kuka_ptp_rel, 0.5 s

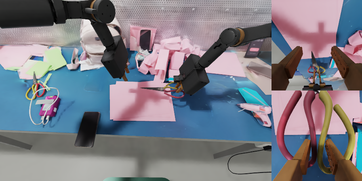R joints 32 73 129 70 -38 40 -66, 589 -193 93, 1 29 -96, 100 -2 0, 19. L joints -46 95 35 -60 -144 62 -129, 619 47 154, -3 -30 -95, 99 -12 0, 39. Base. Head 0 57. Camera 237 1 587, 57 1 -82, 1 -100 0

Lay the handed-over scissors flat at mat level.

R: PTP_REL {A1 -1.96, A2 16.40, A3 0.14, A4 -12.53, A5 4.84, A6 1.57, A7 11.14}
R: GRIP(0.0)
L: GRIP(40.0)
